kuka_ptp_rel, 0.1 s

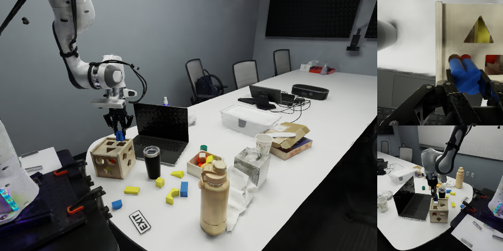R joints 1 22 22 -138 -23 150 2, 408 196 189, -10 -8 -99, -64 77 0, 35. Camera 118 -656 629, 58 69 -44, 76 -64 -2

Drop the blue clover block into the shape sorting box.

PTP_REL {A1 0.13, A2 -0.02, A3 -0.12, A4 -0.02, A5 0.08, A6 0.03, A7 -0.05}
GRIP(0.3)
